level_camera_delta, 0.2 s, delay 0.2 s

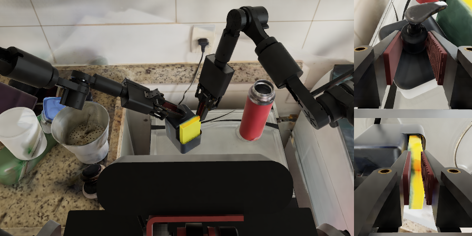R 69 843 687, -23 97 -12, 58 4 -81, 11. L -15 858 714, 75 65 16, 20 2 -98, 28. Camera 941, -1 78 63, 100 2 0

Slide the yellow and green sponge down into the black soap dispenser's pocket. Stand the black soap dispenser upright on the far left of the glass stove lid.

R500532501499500500489 L498503500500500502472
